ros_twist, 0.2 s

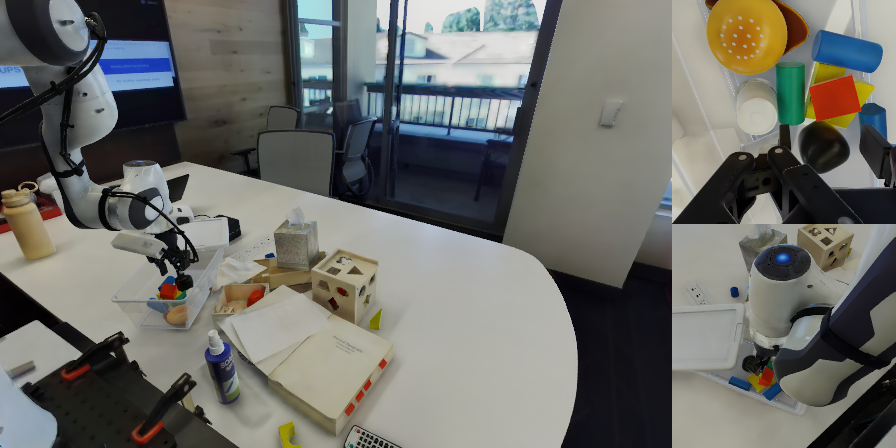R 471 297 105, 6 9 -99, -24 97 8, 55. Camera 8 -525 666, 77 45 -45, 50 -87 -1

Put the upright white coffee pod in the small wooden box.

twist: {linear: {x: 0.008, y: -0.048, z: -0.001}, angular: {x: -0.05, y: -0.14, z: -1.13}}
gripper: {position: 0.055}
